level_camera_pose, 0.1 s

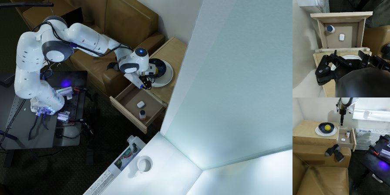R -25 1142 691, 0 100 -1, -70 1 72, 84. Camera 1434, 0 89 46, 100 0 0
R494786423500600499430501572084

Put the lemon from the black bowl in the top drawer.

R496776433500600499427500568084
